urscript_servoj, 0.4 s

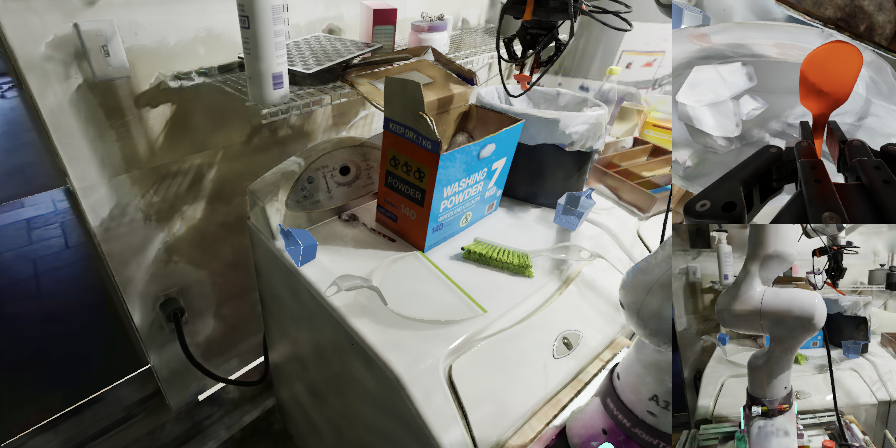R joints -24 11 -12 -88 0 104 33, 521 -379 306, 3 -8 -100, 93 37 0, 14. Camera 9 529 559, 66 -47 -58, -58 -81 0
servoj([-0.4213, 0.1914, -0.2130, -1.5315, -0.0067, 1.8118, 0.5731])
rq_move(213)

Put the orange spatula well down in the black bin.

servoj([-0.4998, 0.4222, -0.2159, -1.3164, 0.1384, 1.6497, 0.4717])
rq_move(254)
